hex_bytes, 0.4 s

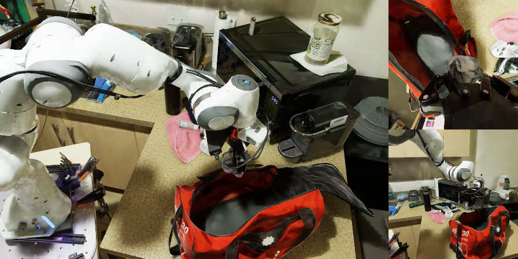R 141 853 637, 2 100 -1, -10 1 100, 72. Camera 1059, 0 73 68, 100 0 0

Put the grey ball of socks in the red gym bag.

7116068B28017FC66EA49
